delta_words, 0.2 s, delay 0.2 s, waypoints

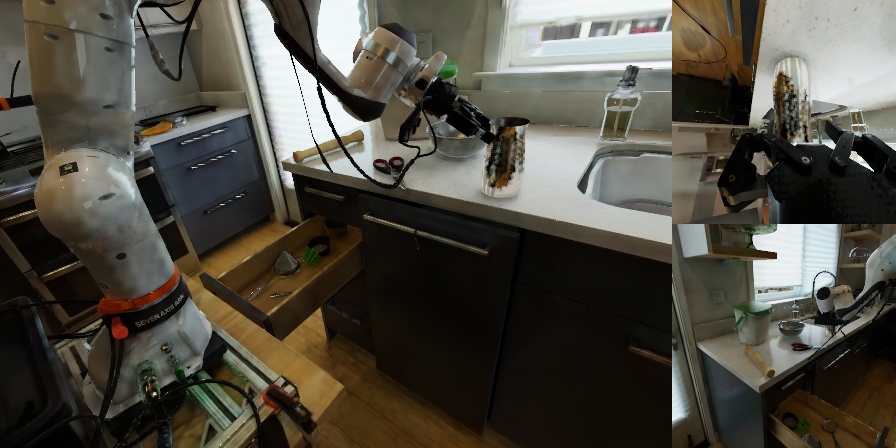R 311 239 713, 76 57 -32, 38 2 93, 89. Camera 368, -7 50 86, 99 13 0

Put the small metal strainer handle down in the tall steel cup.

R left 69 up 22 away 16 cw 2 tipright 1
